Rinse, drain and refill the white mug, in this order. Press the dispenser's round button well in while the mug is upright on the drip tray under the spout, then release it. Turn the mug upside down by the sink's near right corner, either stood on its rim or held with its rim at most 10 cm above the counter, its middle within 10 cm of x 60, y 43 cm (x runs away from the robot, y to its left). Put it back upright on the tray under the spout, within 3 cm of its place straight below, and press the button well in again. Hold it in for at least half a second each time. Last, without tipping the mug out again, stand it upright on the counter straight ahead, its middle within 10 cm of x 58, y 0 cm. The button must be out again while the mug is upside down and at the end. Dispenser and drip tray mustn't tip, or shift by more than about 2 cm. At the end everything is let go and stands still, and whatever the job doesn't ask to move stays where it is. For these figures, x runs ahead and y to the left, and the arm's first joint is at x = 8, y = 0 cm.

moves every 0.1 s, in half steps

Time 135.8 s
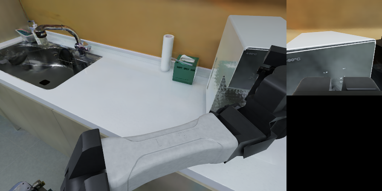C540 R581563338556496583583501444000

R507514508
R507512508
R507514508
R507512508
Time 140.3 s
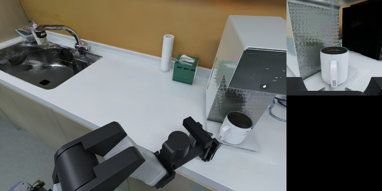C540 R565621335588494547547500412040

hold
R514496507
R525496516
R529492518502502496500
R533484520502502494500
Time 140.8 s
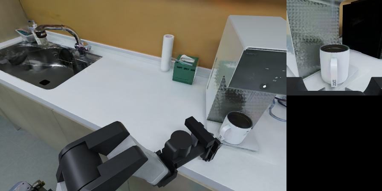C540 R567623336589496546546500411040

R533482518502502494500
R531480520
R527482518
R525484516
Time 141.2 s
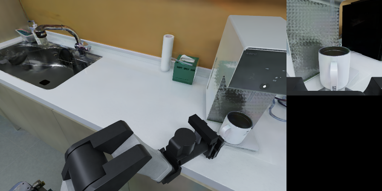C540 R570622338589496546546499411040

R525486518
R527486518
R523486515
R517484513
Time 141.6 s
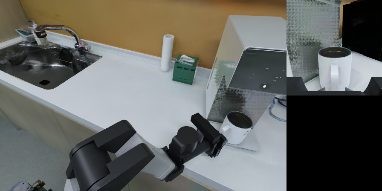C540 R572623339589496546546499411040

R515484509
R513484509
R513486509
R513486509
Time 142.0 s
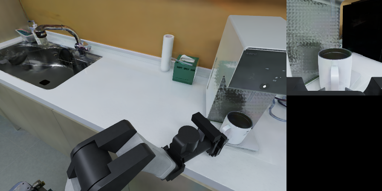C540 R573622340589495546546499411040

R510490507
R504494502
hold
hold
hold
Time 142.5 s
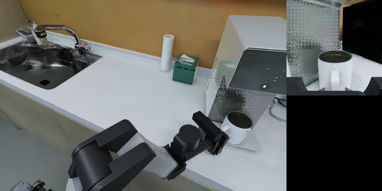C540 R574621341589494546546499411040

R502498500500500500460
R502498500500500500460
R500500502500500500474
R500500502500500500489
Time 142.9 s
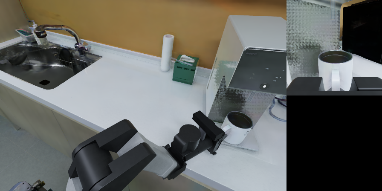C540 R574621341589494546546499411011

R500500500500500500489
R500500500500500500489
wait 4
R490484499
R482466499500496500490
R452462497500486502490
R424458497500476500490
R416460499502472498490
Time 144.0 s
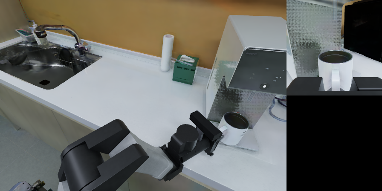C540 R568620339587498549549499413011

R409458508504466496490
R403454516506462496490
R393450519506460496490
R413450521506466494490
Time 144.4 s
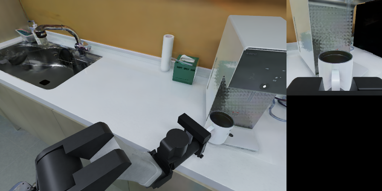C540 R557620339580500561561498420011

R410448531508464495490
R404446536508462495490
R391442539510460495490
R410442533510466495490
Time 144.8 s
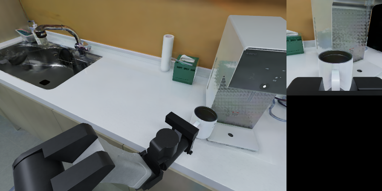C540 R545618344569501572572499431011

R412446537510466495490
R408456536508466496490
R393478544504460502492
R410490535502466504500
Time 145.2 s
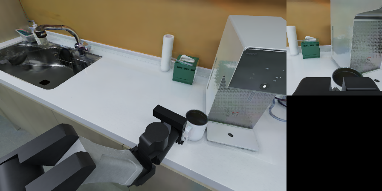C540 R535612350558497581581498442000

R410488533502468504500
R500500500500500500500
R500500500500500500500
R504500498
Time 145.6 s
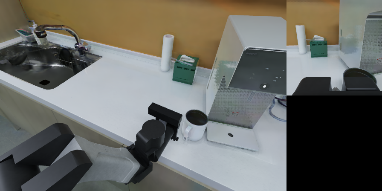C540 R531612353553498585585498447000

R500494498
R500494498
R500494498
R487494477502504498540
R475496454504506498540
R476512430504510498532
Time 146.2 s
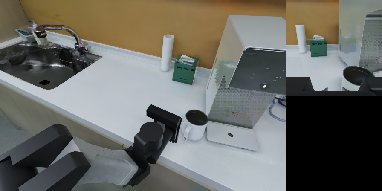C540 R529613351554497584584498446034

R483524417506514498511
R492522431504512500500
R499534448504510504500
R508530462504508502500
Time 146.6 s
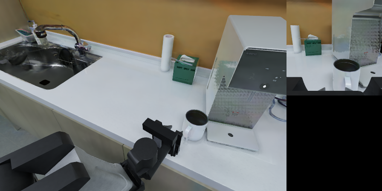C540 R530615342559492580580497440040

R512540469504506504500
R508558470499506510500
R497546478499502510500
R495534482500500508500
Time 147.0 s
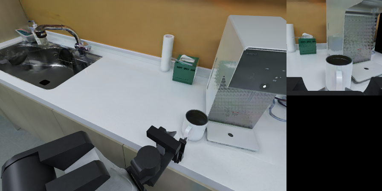C540 R534620338563492578578497437040

R495528484502500506500
R495530484502500506500
R495532486502500508500
R495532484502500508500
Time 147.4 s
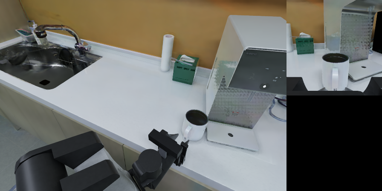C540 R536622337564491576577497436040

R495530484502500508500
R493526486500500508500
R489520489500498508500
R486514493502498506500
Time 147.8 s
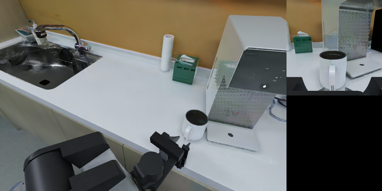C540 R537624336565491576576498435040

R486514493502498506500
R486514493502498506500
R486514493500498506500
R488512493
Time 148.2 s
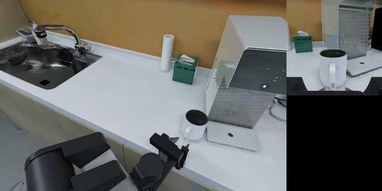C540 R536625336565492576576499435040

R492506496
R494502498
hold
hold
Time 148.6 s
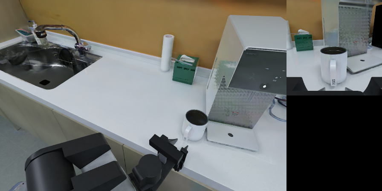C540 R535626335565494576576500435040

R500496500
R500494500
R500494500
R500494500
R500494500
R500494500
R500494500
R500494500
R500496500
R500496500
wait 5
R511500517
R518500531500502500500
R520498533
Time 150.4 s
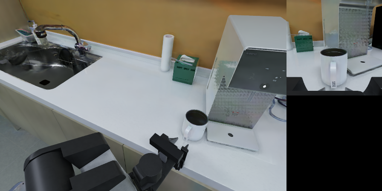C540 R536624336564492576576500435040

R526502538
R526514534
R526518532
R522518529
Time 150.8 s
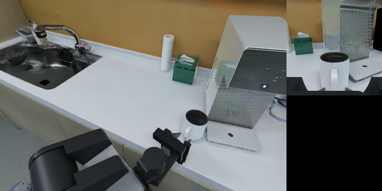C540 R538623340564491576576500435040

R520516527
R520516527
R520518527
R520518527
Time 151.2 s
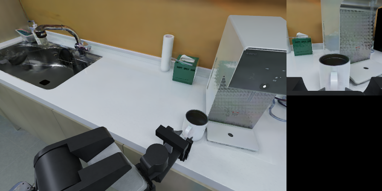C540 R540623342565491576576500435040

R517518521
R513518517
R511518515
R509518515
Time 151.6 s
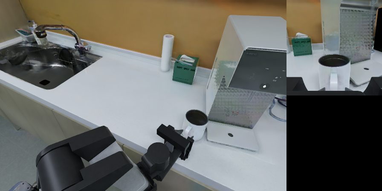C540 R541623343565491576576500435040

R509520515
R505516510
R504508506
R504500502
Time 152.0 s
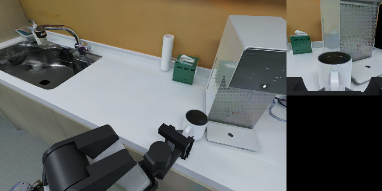C540 R542625345565493576576501435040

hold
hold
hold
hold
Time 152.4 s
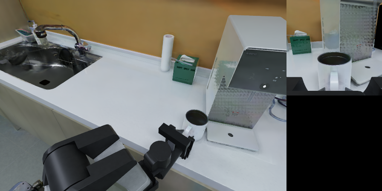C540 R542625345565493576576500435040

hold
hold
R500502500500502500460
R500500500500502500460
R500500500500502500474
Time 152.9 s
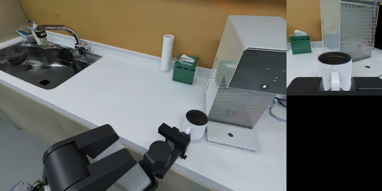C540 R542626345565493575576500434011

R500500500500500500489
R500500500502500500489
R500500500502500500489
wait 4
R492484504500498502490
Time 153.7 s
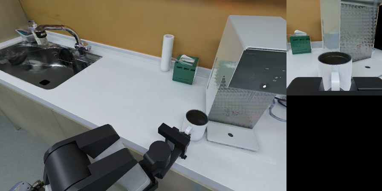C540 R542626345565493575575500434011

R486468507500496502490
R461462520500484502490
R434458534502474498490
R434460534502474496490
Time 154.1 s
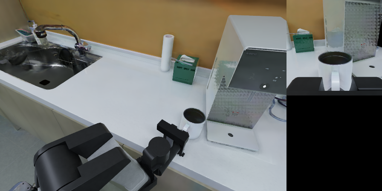C540 R539625348562497578578500438011

R418456537504468496490
R412452537504466496490
R403448540504464496490
R426450530506470494490
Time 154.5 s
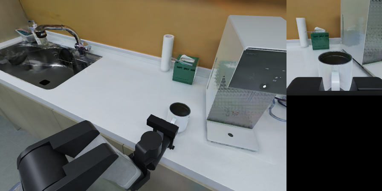C540 R527624354550499586586501450011

R426448530508470493490
R424448529506470494490
R410444537506466494490
R426444528508470493490
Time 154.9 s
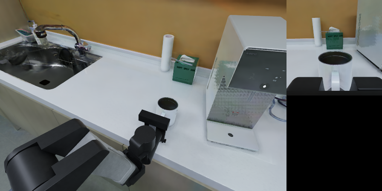C540 R517623360538500592592502462011

R424444525508470493490
R422448527506470494490
R408444534506466494490
R426442526508470493490
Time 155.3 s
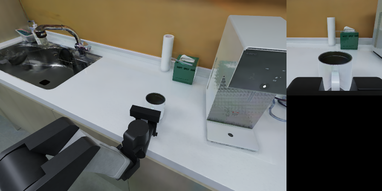C540 R506622366525502597597503475011

R428438526510470493490
R428436530510470493490
R415430539510466493490
R434426532515472491490
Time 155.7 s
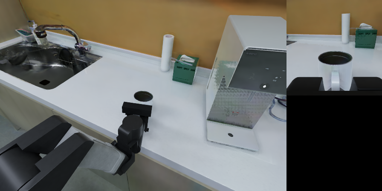C540 R495623370512505599599505488011

R436416532517470489490
R434414536517470491490
R419412543517464491490
R434416532517470491490
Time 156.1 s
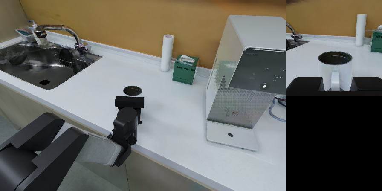C540 R485620376498504600600505502011

R434422530515470491490
R432426532514470493490
R417422541514466493490
R434428530514472493490
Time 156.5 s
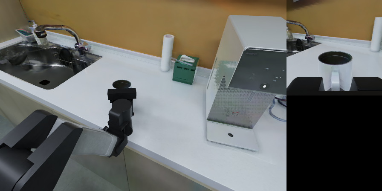C540 R475616382485503599599504515011

R434438528512472495490
R432446530510470495490
R419444539508464495490
R436450528508472496490
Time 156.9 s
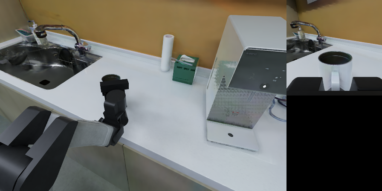C540 R465612387472502596596504528011

R436454526508470496490
R434456530508470496490
R419454539508464496490
R434456526510472497490
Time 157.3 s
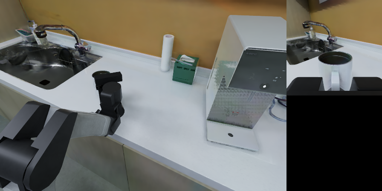C540 R455610393459502591591504541011

R434454524510470497490
R432454528508470496490
R422450537508466496490
R436452524510472497490
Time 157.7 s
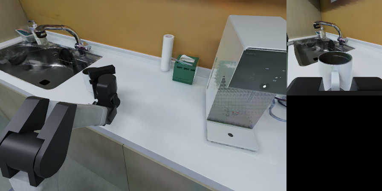C540 R444609398447503585585505553011

R435452522510470497490
R439456522508470496490
R436456526508470496490
R439456518510472497490
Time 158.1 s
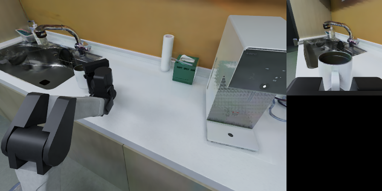C540 R435607403437503578578506563011

R447456513510474497490
R459458510510478497490
R467460508510482497490
R472462506510484497490
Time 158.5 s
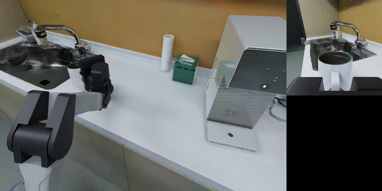C540 R430606406431503572572506569011

R474462504510486497490
R474462504512486497490
R476462505512486497490
R476464505510486497490
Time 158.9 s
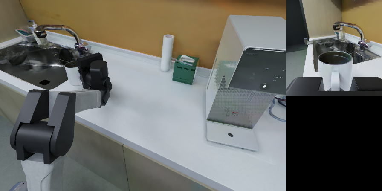C540 R427605408428503570570506571011

R480464501510488497490
R484464497510490497490
R488464495512492497490
R492464496512492497490
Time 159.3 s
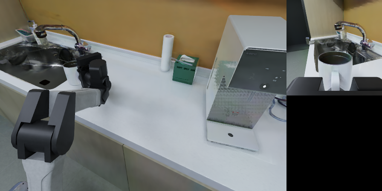C540 R425605408427503568568507573011

R492466498512492497490
R492466498512494497490
R494470498510494497490
R496478498508496496490
